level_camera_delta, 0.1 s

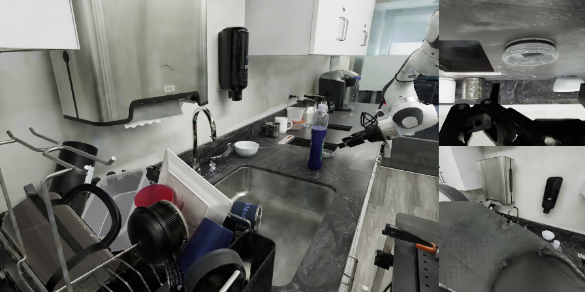R 548 373 1078, -71 51 49, -57 0 -82, 88. Camera 447, 0 33 94, 100 1 0

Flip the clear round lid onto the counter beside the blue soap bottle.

done
